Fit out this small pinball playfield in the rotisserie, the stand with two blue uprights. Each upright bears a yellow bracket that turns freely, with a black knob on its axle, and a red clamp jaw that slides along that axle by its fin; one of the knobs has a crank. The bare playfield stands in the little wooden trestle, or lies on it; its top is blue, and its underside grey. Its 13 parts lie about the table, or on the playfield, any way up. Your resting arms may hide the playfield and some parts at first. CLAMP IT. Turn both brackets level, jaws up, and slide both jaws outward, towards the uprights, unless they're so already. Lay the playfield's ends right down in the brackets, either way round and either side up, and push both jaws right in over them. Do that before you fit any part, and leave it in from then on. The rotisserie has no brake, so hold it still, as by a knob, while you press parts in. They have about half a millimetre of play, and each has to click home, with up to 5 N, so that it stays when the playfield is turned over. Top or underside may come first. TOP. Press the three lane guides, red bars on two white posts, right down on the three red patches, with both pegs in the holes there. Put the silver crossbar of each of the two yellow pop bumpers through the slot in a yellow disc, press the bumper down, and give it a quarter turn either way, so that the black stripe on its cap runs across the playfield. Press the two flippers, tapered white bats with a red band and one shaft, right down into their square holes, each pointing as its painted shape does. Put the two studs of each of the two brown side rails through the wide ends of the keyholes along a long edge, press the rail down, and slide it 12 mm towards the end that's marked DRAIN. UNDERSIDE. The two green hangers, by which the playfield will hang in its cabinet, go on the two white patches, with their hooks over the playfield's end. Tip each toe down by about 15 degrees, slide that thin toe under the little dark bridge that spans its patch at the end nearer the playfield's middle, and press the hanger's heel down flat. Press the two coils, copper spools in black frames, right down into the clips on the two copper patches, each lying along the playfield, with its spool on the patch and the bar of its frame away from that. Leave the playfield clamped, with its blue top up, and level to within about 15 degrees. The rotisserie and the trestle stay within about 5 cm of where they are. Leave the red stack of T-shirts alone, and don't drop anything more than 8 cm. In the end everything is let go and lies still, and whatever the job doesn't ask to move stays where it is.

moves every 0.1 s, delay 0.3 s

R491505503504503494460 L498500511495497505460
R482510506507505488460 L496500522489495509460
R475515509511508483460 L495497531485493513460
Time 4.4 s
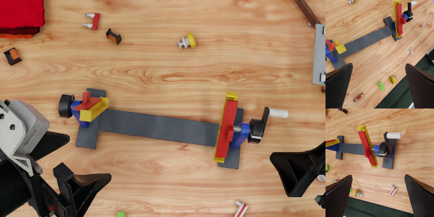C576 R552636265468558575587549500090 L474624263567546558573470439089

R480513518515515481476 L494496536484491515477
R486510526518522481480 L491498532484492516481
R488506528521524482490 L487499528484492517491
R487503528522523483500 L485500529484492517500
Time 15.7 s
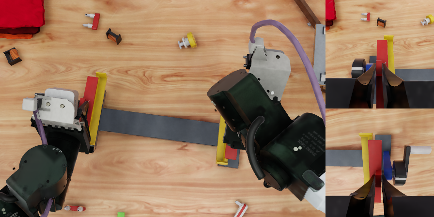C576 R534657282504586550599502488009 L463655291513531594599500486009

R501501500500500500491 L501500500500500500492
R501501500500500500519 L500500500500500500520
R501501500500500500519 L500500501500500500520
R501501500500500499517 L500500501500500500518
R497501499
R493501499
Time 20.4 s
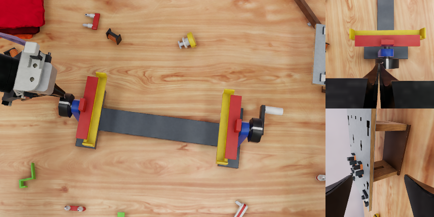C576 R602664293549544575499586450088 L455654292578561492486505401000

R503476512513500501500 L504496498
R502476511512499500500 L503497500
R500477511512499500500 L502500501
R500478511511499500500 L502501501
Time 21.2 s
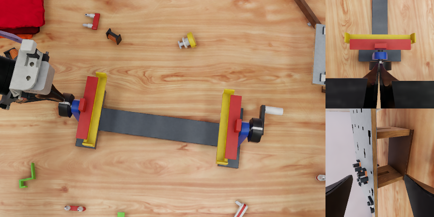C576 R604663294550541576494590456088 L455652290580559489486500401000

R498492505504498500500
R498496503
R499497502
hold
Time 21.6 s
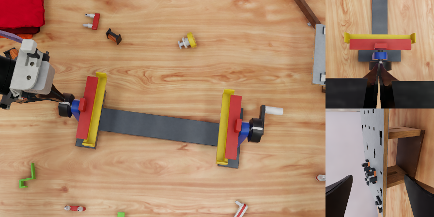C576 R605659296550536579494592461088 L455652290580559489486500401000

hold
hold
hold
hold
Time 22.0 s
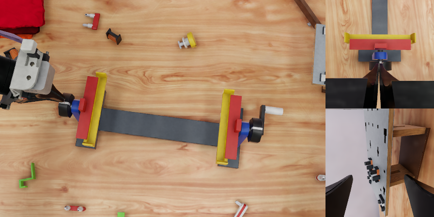C576 R604659296549535580495593463088 L455652290580559489486500401000

hold
hold
hold
R506500507504501499500
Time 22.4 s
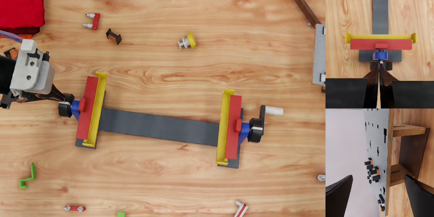C576 R604659296549535580495593463088 L455652290580559489486501401000

R511500513508501498500
R511499513509501498500
R510492515511500497500
R508482515514499496500
R508484515513499496500
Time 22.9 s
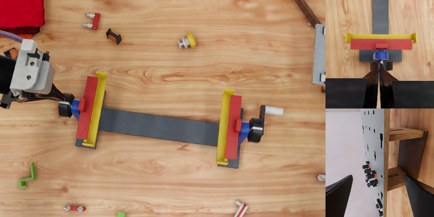C576 R607663298550536579493592462088 L455652290580559489486501401000

R505488511510499497500
R504485511509498497500
R503483511509498497500
R505486512508499497500
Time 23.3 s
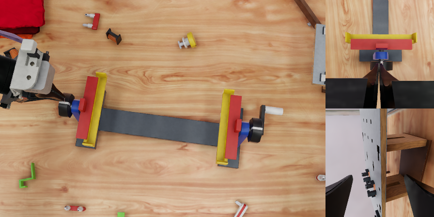C576 R609664301551531580494594468088 L455652290580559489486501401000

R504489513507499497500
R505488513507499497500
R504486511507499497500
R503485509507499498500
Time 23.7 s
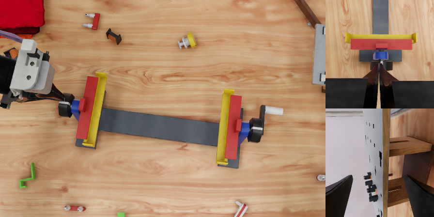C576 R611663303551527581495596471088 L455652290580559489486501401000

R501486506506499498500
R500488505505499498500
R500490504504499498500
R500491504503499499500
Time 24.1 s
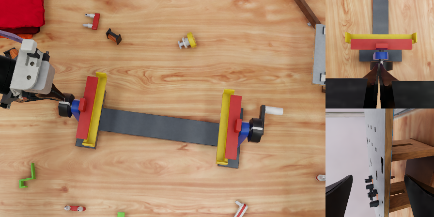C576 R612662305552524582496597474088 L455652290580559489486501401000

R500492504503499499500
R500494503
R500496501
hold
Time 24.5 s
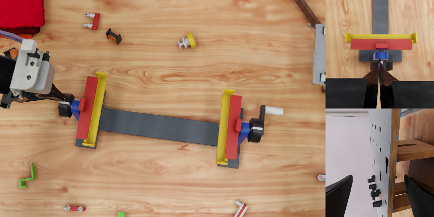C576 R612661306551522583497597476088 L455652290580559489486501401000

hold
hold
hold
R500501500499500500460
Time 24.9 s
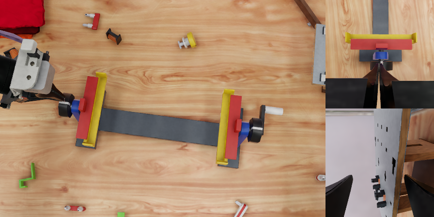C576 R612660306551520584497597478088 L455652290580559489486500401000

R500501500499500500460
R500501500499500500460
R500501500499500500460
R500501500499500500460
R500500500500500500468
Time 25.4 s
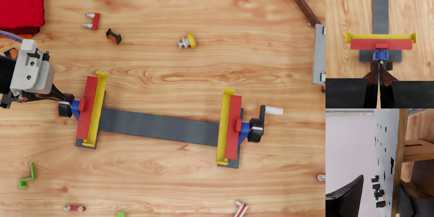C576 R612660306551521583497597478039 L455652290580559489486500401000

R500499500500500500489
R500500499500500499492
R499500500500500499492
R500500500500500499493
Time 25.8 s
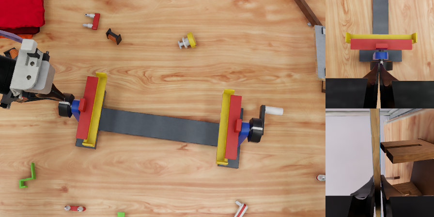C576 R612660306551521583497597477008 L455652290580559489486500401000

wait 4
R499489499
R499479499
R499468499
R499459501
R492452504501499495493
R484452505499498490493
R474463505496498484493
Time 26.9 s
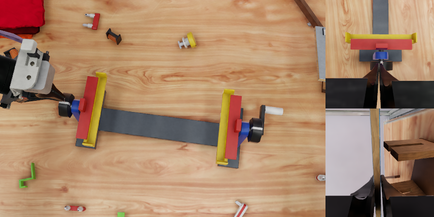C576 R612654305551521583499597476008 L455652290580559489486500401000

R468471505495498479493
R469478505495500476493
R473478504496501474493
R476472503498502473493
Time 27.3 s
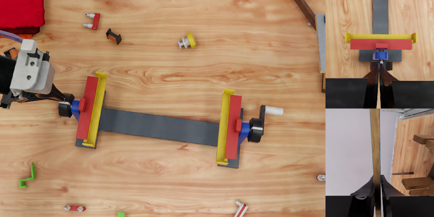C576 R604642307548515586513596476008 L455652290580559489486500401000

R476465503501502472493
R476458504504502472493
R475453505506502472493
R475452506506502473493
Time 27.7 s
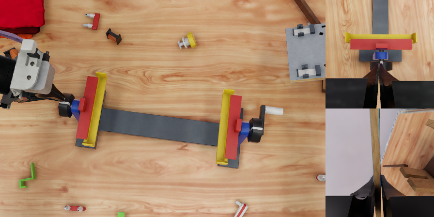C576 R591642308546512588542585467008 L455652290580559489486500401000

R474454506505502473493
R473459506504501473493
R473462505503501473493
R472464505503501474493
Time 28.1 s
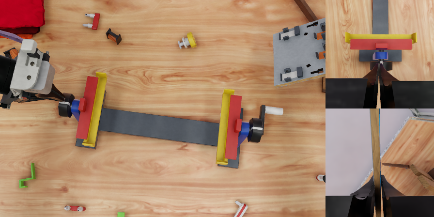C576 R580633310542499591565569470008 L455652290580559489486500401000

R471463505503501474493
R470462505503500475493
R470463505502500475493
R472465504502500476493
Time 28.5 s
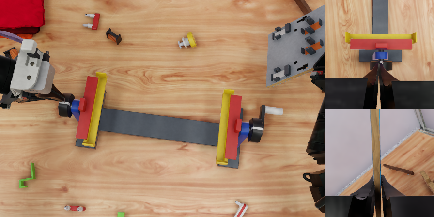C576 R569628312537490593583548472008 L455652290580559489486500401000

R475469503502500479493
R479474502502500482493
R487480501502500488493
R488481501502500491493
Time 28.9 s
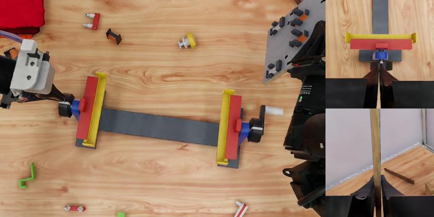C576 R560621314531483594593525474008 L455652290580559489486500401000

R489482501503500493493
R487483502503499494493
R486484502503499495493
R488485501502499496493
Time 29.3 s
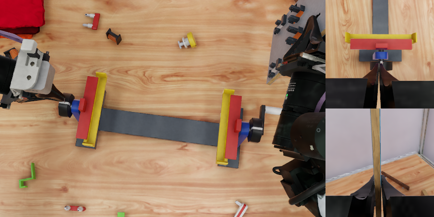C576 R557619314529481594595514473008 L455652290580559489486500401000

R488483501503498496493
R488483501503498497493
R490486501503499498493
R491488501503498499493
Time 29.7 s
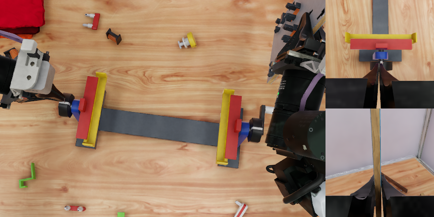C576 R554617314526480594596506474008 L455652290580559489486500401000

R493490501503499501493
R495490501503499502493
R495490500503499503493
R495490500503499503493
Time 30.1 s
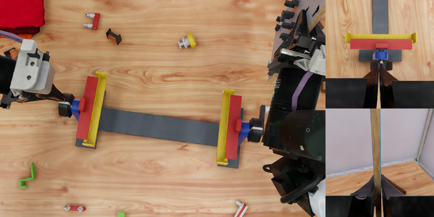C576 R553617314525479595597502475008 L455652290580559489486500401000

R495491500503499503493
R497494500502499502493
R499497500
hold
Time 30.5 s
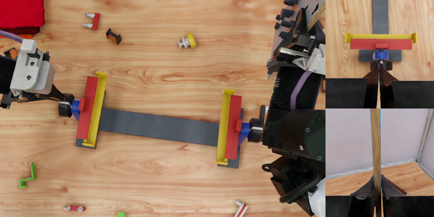C576 R552615315525478594597503475008 L455652290580559489486500401000

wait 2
R489495501499499493493
R478491503498498485493
R467489502496497478493
R464490500495496473493
R466495496495497470493
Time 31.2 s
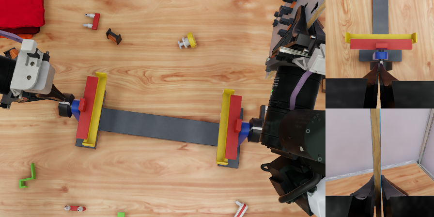C576 R548612315522477595597499477008 L455652290580559489486500401000

R467500493494498468493
R465508490493498467493
R465512486494498467493
R466515481494498468493
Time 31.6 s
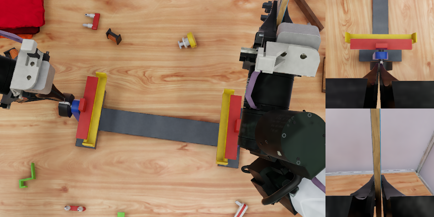C576 R538610314513475596596479482008 L455652290580559489486500401000

R468517479495499468493
R470520476495499468493
R471524476495500467493
R483521483496501474493
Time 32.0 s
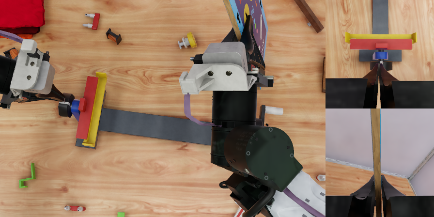C576 R523613307499478598586450489008 L455652290580559489486500401000

R483524483496501474493
R482526482495501472493
R475530477494500469493
R469533473494499466493
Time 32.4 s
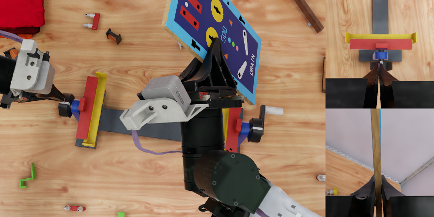C576 R514617302492480598574433492008 L455652290580559489486500401000

R481526482495500473493
R483525484495501473493
R482523484495501472493
R474526479495500468493
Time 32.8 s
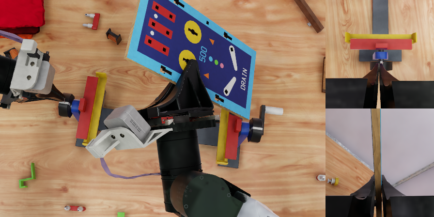C576 R504623294485486598558419497008 L455652290580559489486500401000

R466529475494498465493
R477523483495499472493
R482524486495500472493
R485525487496501473493
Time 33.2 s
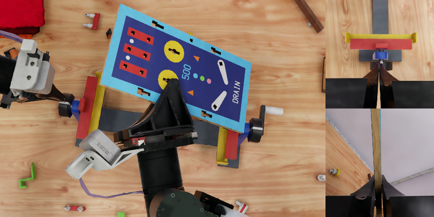C576 R497628288480491598541409500008 L455652290580559489486500401000

R486525488496501475493
R489530489497501478493
R495530493497501483493
R500528497498503486493
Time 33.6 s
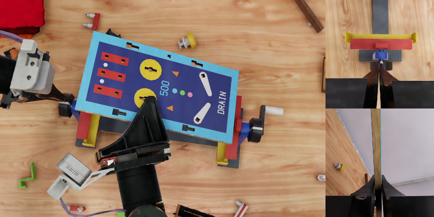C576 R490633283477498597524403503008 L455652290580559489486500401000

R502523498499503489493
R503519497499502491493
R504515497500502494493
R505513498500502495493
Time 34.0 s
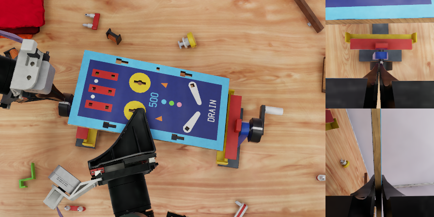C576 R487641282476502597513401506008 L455652290580559489486500401000

R506515498500502495493
R507517498500502494493
R508517498500502494493
R508515498500502493493
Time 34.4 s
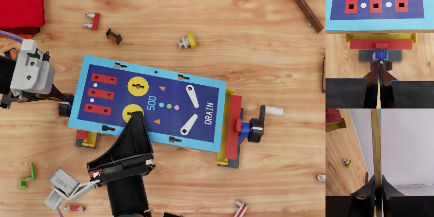C576 R486644281475502597514401505008 L455652290580559489486500401000

R509513498499502493493
R509512498499502492493
R510512497499502492493
R510512498499502492493
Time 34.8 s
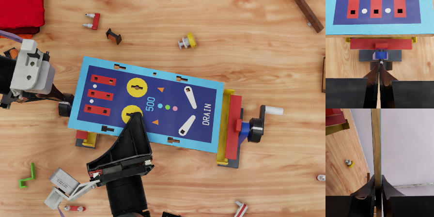C576 R486645281475501597515401505008 L455652290580559489486500401000

R509512498499502492493
R509511498499502493493
R506508498499502494493
R503505499500501496493
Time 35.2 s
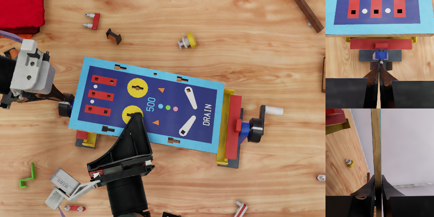C576 R486646281476502597513401505008 L455652290580559489486500401000

R501503499
R500503500
R500502500
hold
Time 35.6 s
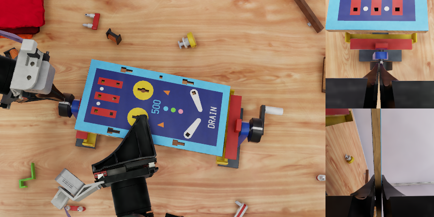C576 R488647281477503597509401505008 L455652290580559489486500401000

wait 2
R500502500
R500505500
R500507499499499501493
R500509499
R500508499
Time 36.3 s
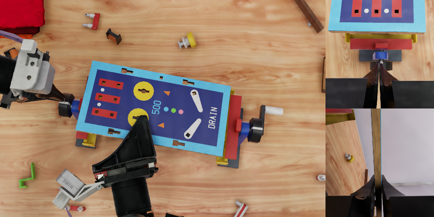C576 R488649281478503597507400505008 L455653290580559489486500401000

R499508499499499503493
R499508499499498504493
R499508499500498505493
R499507499500498506493
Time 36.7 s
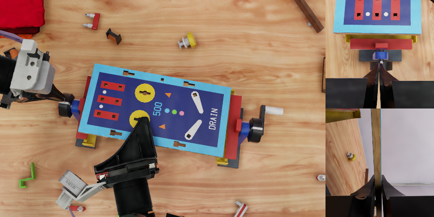C576 R489651281478505597505400506008 L455653290580559489486500401000

R497508499500498506493
R497507499499498506493
R497506499499497506493
R497506498499497506493
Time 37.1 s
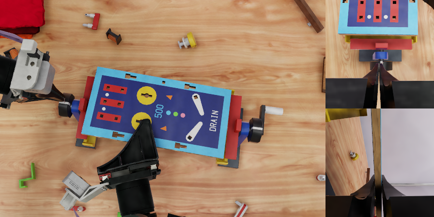C576 R489655280478505597504400506008 L455653290580559489486500401000

R497507498500497506493
R496505499500497506493
R495503499500497506493
R496499500500498506493
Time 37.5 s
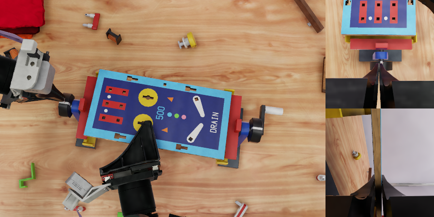C576 R490657280477505597505400507008 L455653290580559489486500401000

R495497500500498506493
R496498500500498505493
R496498500500498505493
R496498500500498505493
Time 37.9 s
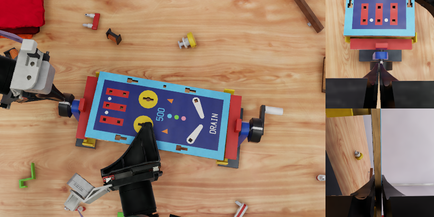C576 R490658280477505597506400507008 L455653290580559489486500401000

R497499500500498503493
R497499500
hold
hold
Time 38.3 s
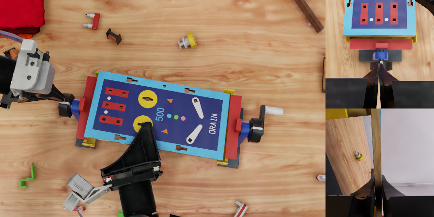C576 R489657280476504597509401507008 L455653290580559489486500401000

hold
hold
hold
R503500500
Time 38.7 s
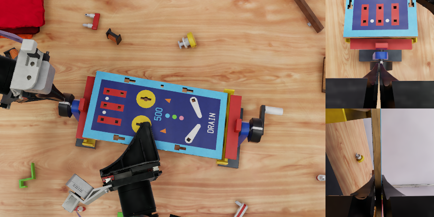C576 R489657280475504597510401507008 L455653290580559489486500401000

R505501499500500500493
R508501499
R510500498500499501493
R508498499
R505495500
R505493501501501504493
R505494501501502503493
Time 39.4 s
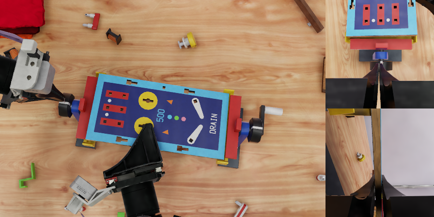C576 R490659279473505596508401508008 L455653290580559489486500401000

R505496501501502502493
R504499501500501500493
R504502501500501498493
R504505501500501496493
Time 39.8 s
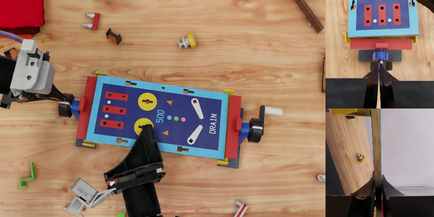C576 R490659279473504596509401507008 L455653290580559489486500401000

R503508501499501495493
R503510501499501494493
R502513501499501492493
R502516501499501491493
R502517501499501490493
R502517501498501491493
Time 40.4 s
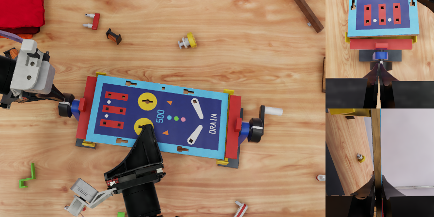C576 R490659279472505596508401507008 L455653290580559489486500401000

R502514501498501493493
R502514501498501493493
R502514501498501493493
R502514501498501493493
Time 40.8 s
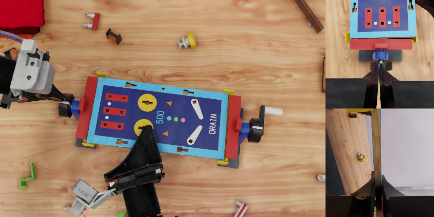C576 R490661279472505596505400507008 L455653290580559489486500401000

R502514501498501493493
R502514501498501493493
R502513501498501494493
R502513501498501494493
R501512500498501494493
R501511500498500495493
R501509500498500497493
R501508499
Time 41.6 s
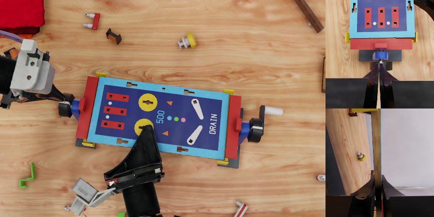C576 R490662279474506596502400507008 L455653290580559489486500401000

R501507499
R501507499
R501506499
R501506499
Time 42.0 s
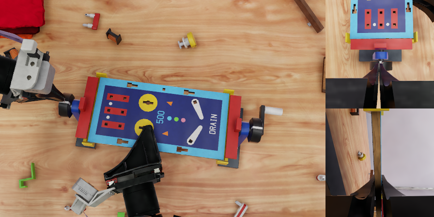C576 R490662279474506596501400507008 L455653290580559489486500401000

R501507499
R501506499
R501506499
R501506499
R501506499
R501506499
R501506499 L505504500499500499500
R501507499 L510507499497500499500
R501507500 L514510499496499499500
R501506499 L517512500496499499500
R501506499 L517509502497499499500
R501506499 L516508503
R501507499 L515505503
R501506499 L513503503
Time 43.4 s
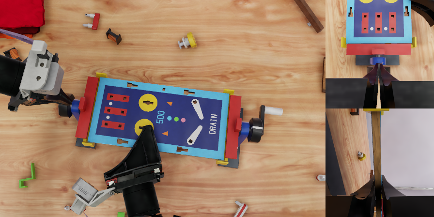C576 R490662279474506596501400507008 L459655289579559486486496401000

R501506499 L509501504
R501506499 L509499504502498498500
R501506499 L512499503
R501506499 L512499502502500498500
